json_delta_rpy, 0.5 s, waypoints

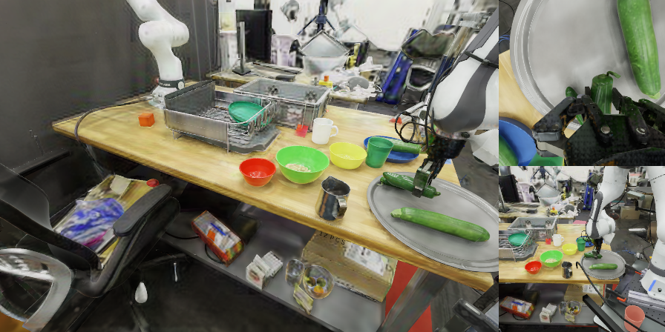R 425 -126 50, -3 -4 -100, -22 98 -3, 36. Camera 186 519 444, 74 -39 -55, -45 -89 2

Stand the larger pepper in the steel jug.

{"arm": {"position": {"x": 11.5, "y": 59.7, "z": 105.6}, "rotation": {"roll": -20.3, "pitch": 23.0, "yaw": 16.8}, "grip": 0.00}}
